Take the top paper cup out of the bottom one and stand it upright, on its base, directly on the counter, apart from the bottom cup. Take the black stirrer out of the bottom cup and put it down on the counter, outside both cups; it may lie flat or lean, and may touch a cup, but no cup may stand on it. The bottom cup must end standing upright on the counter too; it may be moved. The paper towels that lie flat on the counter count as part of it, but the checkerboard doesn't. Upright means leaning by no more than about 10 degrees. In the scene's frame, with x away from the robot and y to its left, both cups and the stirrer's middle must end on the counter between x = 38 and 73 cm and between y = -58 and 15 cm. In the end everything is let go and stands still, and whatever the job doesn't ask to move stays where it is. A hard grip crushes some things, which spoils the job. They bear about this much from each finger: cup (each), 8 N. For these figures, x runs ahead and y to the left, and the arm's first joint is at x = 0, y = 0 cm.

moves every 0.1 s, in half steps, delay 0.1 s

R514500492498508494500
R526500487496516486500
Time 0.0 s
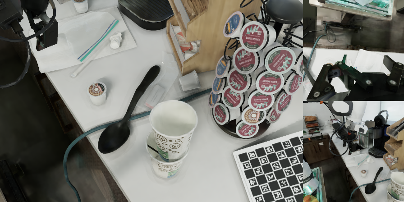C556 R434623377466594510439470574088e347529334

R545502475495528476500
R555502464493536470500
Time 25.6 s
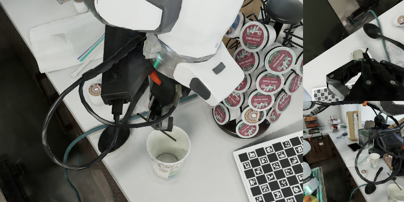C556 R499626326480598499498500600002e396540342

R506498500
R504500498
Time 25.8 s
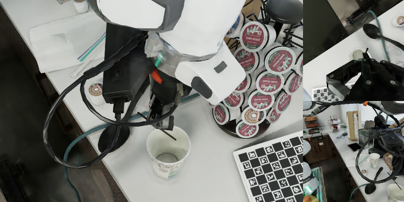C556 R499626326479598499498500600002e397540342

hold
hold
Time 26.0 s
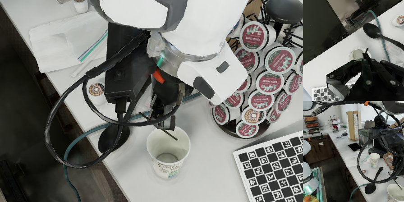C556 R500626326479598499498500600002e397541342

hold
hold
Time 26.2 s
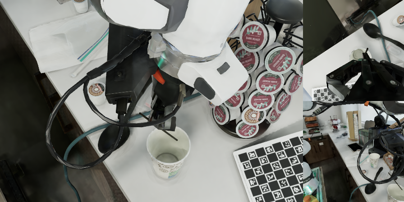C556 R500626326479598499498500600002e397541342

hold
R485498524500504494498
R473498547496510488498
R458500569495516480498
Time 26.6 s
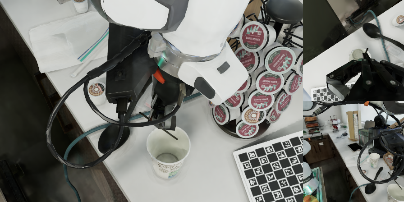C556 R500626327479598500498500600002e397540342

R443502584491520474498
R431502590491524472498
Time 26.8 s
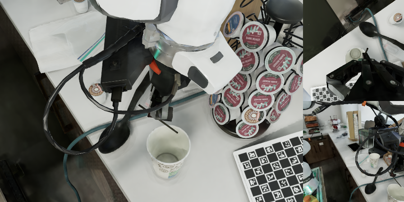C556 R499626332483599499501501600002e393538344

R423508590491524472498
R419514584491524472498
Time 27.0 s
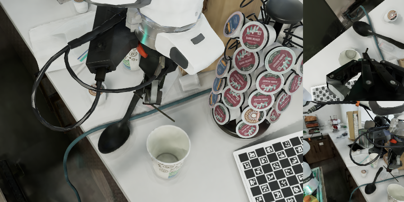C556 R497626339489599498506502600002e387535346

R419520580489524470498
R436516552489518478498
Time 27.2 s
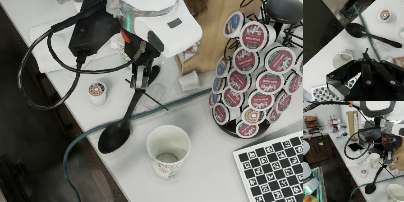C556 R493627346494600498512502599002e380532347

R436518550489516478498
R440522552487518476498
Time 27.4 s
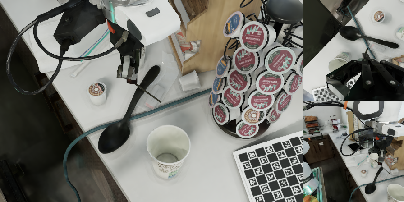C556 R489628352499600497517503599002e374530348

R440526560487520472498
R449520546487514476498
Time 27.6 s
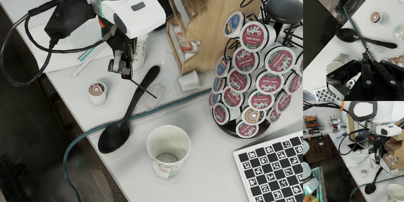C556 R486630356503600496521503598002e370529348

R446520548489514476498
R446518552487518474498
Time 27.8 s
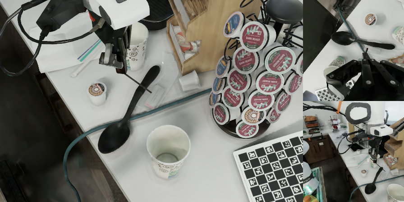C556 R483632361507600494525504597002e366529349

R442522560487520472498
R453516547489514476498
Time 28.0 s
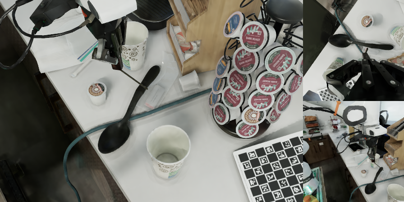C556 R480634365511599491529505596002e363528349

R450516550491514476498
R450516550489516474498
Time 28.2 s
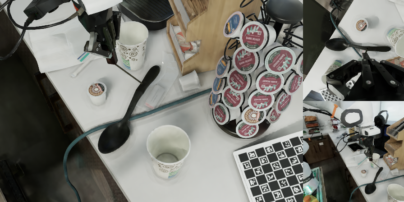C556 R477636370515598489533505594002e360528350

R446520560489518470498
R455516547491514476498
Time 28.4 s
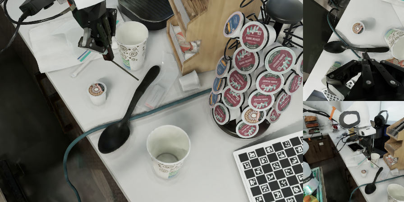C556 R475637374519597487537506593002e357528351

R454522549491514476498
R457526547491516472498
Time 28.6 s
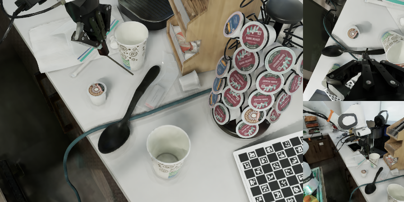C556 R471639380522596484541506591002e356528352

R454534557489518470498
R460556549491518470498
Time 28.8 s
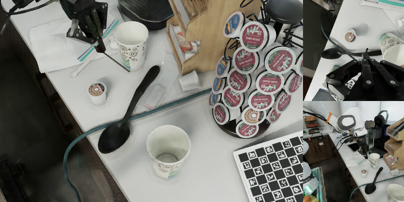C556 R469641384526595481545505589002e354528353

R471570537491516472498
R483584523493516472498
